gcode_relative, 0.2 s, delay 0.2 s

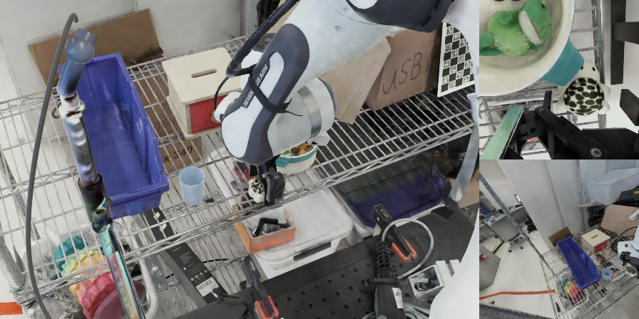R 541 39 13, -1 2 -100, -100 6 1, 78. Camera -109 351 856, 64 -26 -73, -38 -93 0

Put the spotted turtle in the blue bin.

G91 G1 X0.1 Y-0.3 Z0.4 A0.0 B0.0 C0.0 S78.2
